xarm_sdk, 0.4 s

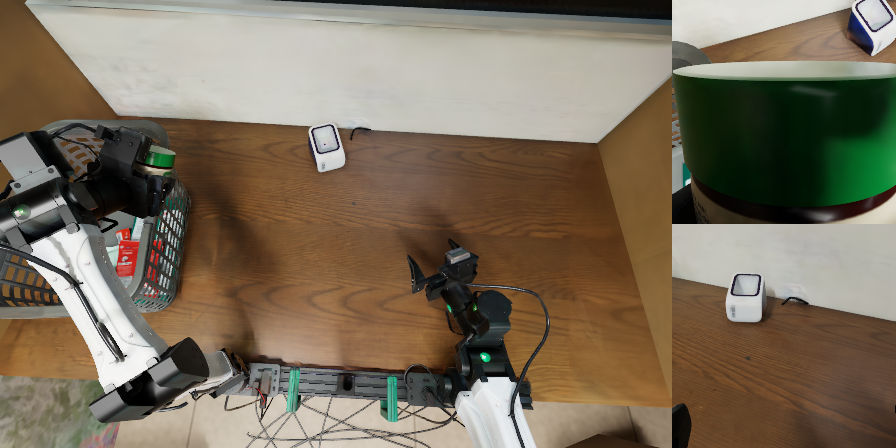R 279 -175 200, 90 39 -19, 41 -91 6, 97. L 329 374 371, 70 -15 -70, -27 -96 -7, 64. Camera 26 36 908, 40 0 -92, 6 -100 2
right.set_servo_cartesian([279.4, -174.5, 200.4, 162.6, -78.3, 41.0])
right.set_gripper_position(850)
left.set_servo_cartesian([329.2, 374.4, 370.7, -174.5, -45.5, -19.6])
left.set_gripper_position(555)

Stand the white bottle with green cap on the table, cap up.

right.set_servo_cartesian([302.7, -136.0, 225.5, 170.7, -76.5, 44.9])
left.set_servo_cartesian([344.0, 310.0, 364.3, -176.5, -51.1, -29.3])
left.set_gripper_position(496)
